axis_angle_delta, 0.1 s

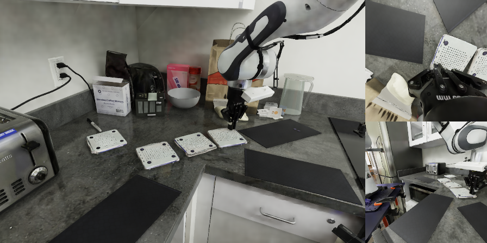R 695 -89 38, -1 1 -100, -30 95 2, 11. Camera 42 357 447, 84 -30 -46, -33 -95 3

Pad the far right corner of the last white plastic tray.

position: 0.1 0.2 0.3; rotation: -0.40 -0.41 -0.82 1.6; gripper: 0.0
